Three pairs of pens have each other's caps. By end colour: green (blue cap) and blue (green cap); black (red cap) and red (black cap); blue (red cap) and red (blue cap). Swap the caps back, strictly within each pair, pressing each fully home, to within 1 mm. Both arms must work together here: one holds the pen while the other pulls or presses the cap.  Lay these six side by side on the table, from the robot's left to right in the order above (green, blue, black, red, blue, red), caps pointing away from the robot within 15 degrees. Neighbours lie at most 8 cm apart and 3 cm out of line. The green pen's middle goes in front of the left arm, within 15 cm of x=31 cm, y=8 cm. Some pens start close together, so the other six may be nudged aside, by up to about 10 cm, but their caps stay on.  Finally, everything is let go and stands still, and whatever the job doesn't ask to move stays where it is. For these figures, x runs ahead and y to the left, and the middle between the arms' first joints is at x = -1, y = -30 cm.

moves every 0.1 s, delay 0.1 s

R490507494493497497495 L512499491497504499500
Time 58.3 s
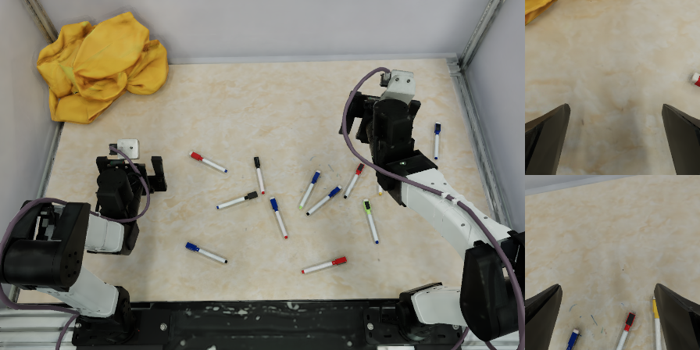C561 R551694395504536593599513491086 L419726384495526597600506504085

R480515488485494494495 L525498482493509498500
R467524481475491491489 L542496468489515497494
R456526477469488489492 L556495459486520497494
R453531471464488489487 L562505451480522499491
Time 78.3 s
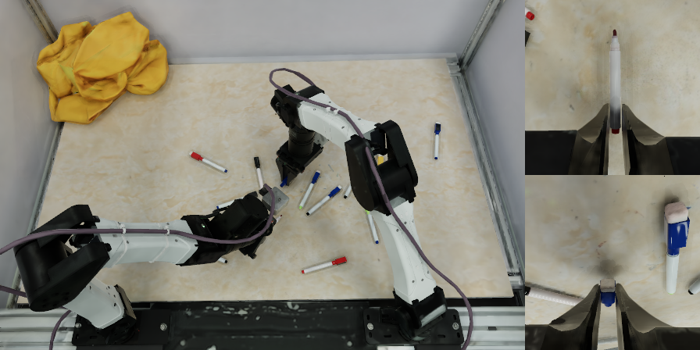C561 R508741379498600493574497433012 L493736340548573548571500430008

R495506497498500503490 L493521498500497502493
R495508496498500503490 L493522498500497503493
R495507496498500503490 L493522498500497503493
R496506496498500503490 L492522497500497503493
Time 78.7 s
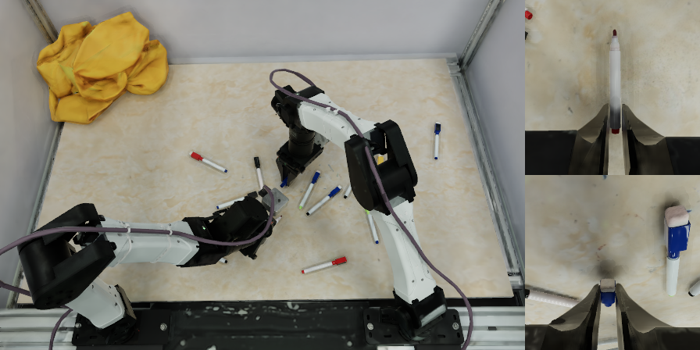C561 R509742379498600493574497433012 L493737340548573549572500430008

R496505496498500502490 L492521497500497502493
R496504495498500502490 L492521497500497502493
R497504495498500502490 L492521497500497502493
R496504495498500503490 L492521497499498502493
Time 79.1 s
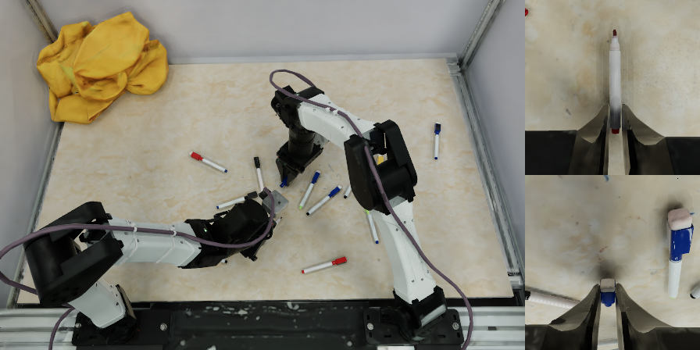C561 R508742379497600493574497433012 L493740340548573549572500431008

R496503495 L492520497499498502493
R497501497 L492520497499498502493
R498499499 L492520497499498502493
L492521497499498502493
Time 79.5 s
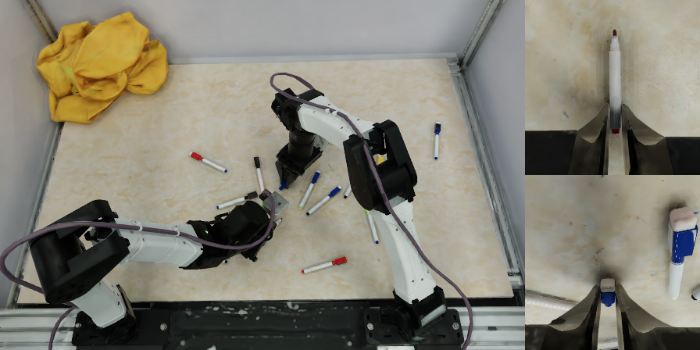C561 R508743378495600491574497433012 L493742341548572550572500431008

L491521496499498503493
L489523495499498504493
R500500500 L500500500500500500493
L500500500
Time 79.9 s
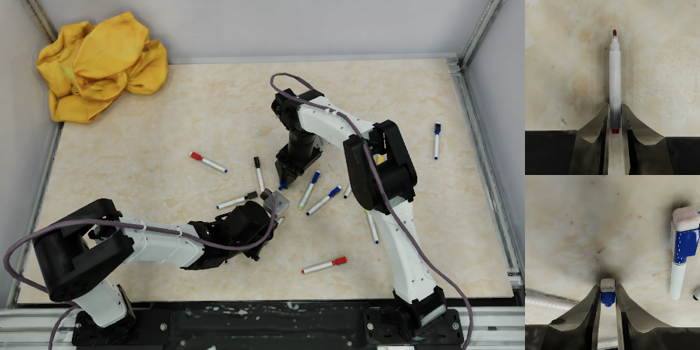C561 R508743377495599491574498433012 L495742341549571551572499431008

hold
hold
hold
hold
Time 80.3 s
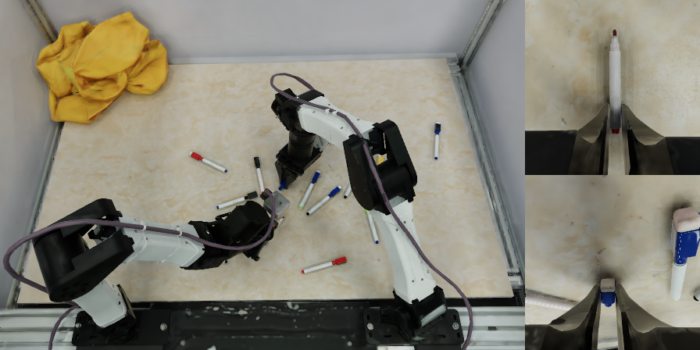C561 R508744378495599491574498433012 L495742341549571551572499431008

R500500500500500500515 L500501500500500500514
R500499500500500500515 L500501500500500500508
R500500500500500500514 L500501500500500500507
hold
